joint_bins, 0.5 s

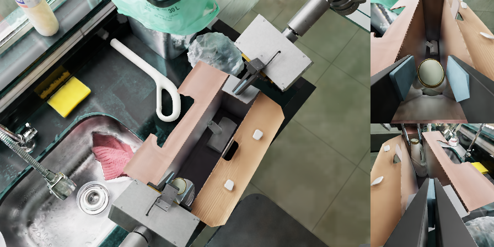R joints -1 45 141 74 -2 45 -111, 478 -246 229, 12 81 -57, 99 -14 1, 0. L joints -133 -91 143 -99 -51 71 12, 442 8 200, 13 -78 -61, -99 -16 0, 43. Camera 357 86 940, 21 -25 -94, -76 -65 0

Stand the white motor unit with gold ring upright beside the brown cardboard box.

128 128 128 128 128 128 128 0 127 128 128 128 127 130 128 0
